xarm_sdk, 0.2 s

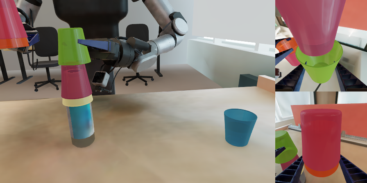R 473 -146 285, 88 45 -14, 45 -89 0, 77. L 470 -7 281, 79 -58 21, 59 81 3, 66. Camera 965 109 311, -95 8 -31, 10 99 -3
right.set_servo_cartesian([472.9, -146.0, 284.5, -179.9, -81.8, 26.9])
right.set_gripper_position(634)
left.set_servo_cartesian([469.6, -6.9, 281.0, 8.0, 77.9, -28.1])
left.set_gripper_position(542)

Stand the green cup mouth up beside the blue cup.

right.set_servo_cartesian([472.9, -145.9, 284.8, -180.1, -81.8, 27.1])
right.set_gripper_position(411)
left.set_servo_cartesian([463.5, 21.5, 306.2, 25.2, 77.0, -9.3])
left.set_gripper_position(411)
